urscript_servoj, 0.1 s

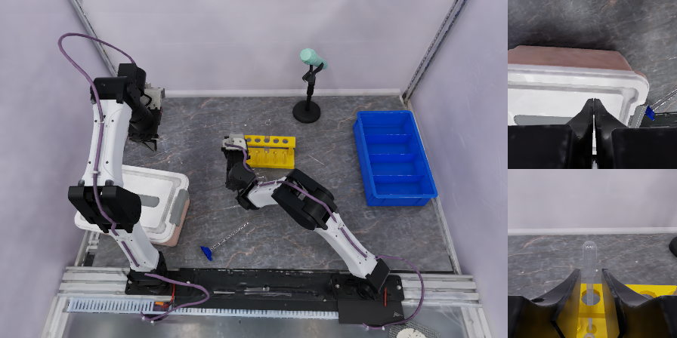R joints 54 142 86 77 53 -17, 457 84 137, 98 0 20, 0 -100 -1, 22. L joints 1 105 119 -91 1 5, 335 311 247, 24 -1 -97, -7 -100 0, 0. Camera -154 -13 967, 50 4 -87, 3 -100 -4
servoj([0.9423, 2.4746, 1.4925, 1.3357, 0.9173, -0.2918]) # right
rq_move(191) # right
servoj([0.0151, 1.8264, 2.0840, -1.5842, 0.0112, 0.0880]) # left
rq_move(255) # left

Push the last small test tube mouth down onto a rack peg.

servoj([0.9415, 2.4722, 1.5006, 1.3340, 0.9151, -0.2970]) # right
rq_move(192) # right
